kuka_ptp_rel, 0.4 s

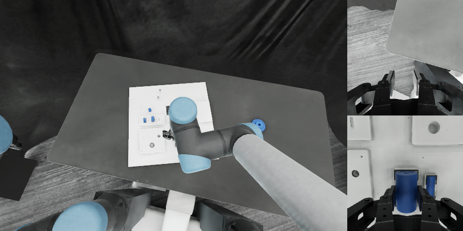R joints -157 -81 132 -141 -90 8, 330 35 51, 0 0 -100, 26 -96 0, 30. L joints -149 -121 125 -95 -90 16, 164 506 268, 0 0 -100, 26 -96 0, 29. Camera 143 26 758, 37 7 -93, 18 -98 0

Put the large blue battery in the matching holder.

R: PTP_REL {A1 0.00, A2 0.29, A3 0.10, A4 -0.39, A5 0.00, A6 0.00}
R: GRIP(0.0)
L: GRIP(29.0)
